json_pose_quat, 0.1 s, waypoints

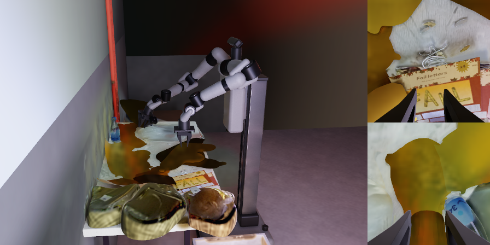R 551 -40 129, 41 -3 -91, 82 45 35, 34. L 327 362 170, -1 0 -100, -100 6 1, 27. Camera 480 1865 840, -9 -93 -34, -100 10 0
{"right": {"position": [0.551, -0.040, 0.129], "rotation": [0.185, 0.516, 0.831, 0.096], "gripper": 0.034}, "left": {"position": [0.327, 0.362, 0.170], "rotation": [0.001, 0.685, -0.728, -0.004], "gripper": 0.027}}

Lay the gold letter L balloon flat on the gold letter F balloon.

{"right": {"position": [0.537, -0.042, 0.144], "rotation": [0.153, 0.527, 0.833, 0.068], "gripper": 0.020}, "left": {"position": [0.328, 0.362, 0.170], "rotation": [0.004, 0.683, -0.731, 0.000]}}
